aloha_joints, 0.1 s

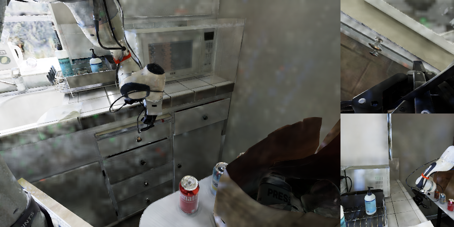R joints -5 31 7 -123 50 161 51, 594 46 99, 22 32 -92, 97 -14 19, 0. Camera 1 -410 576, 76 42 -50, 47 -88 -3
[-0.079, 0.545, 0.130, -2.151, 0.868, 2.815, 0.883, 0.00]

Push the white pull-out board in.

[-0.068, 0.591, 0.121, -2.102, 0.850, 2.814, 0.897, 0.00]
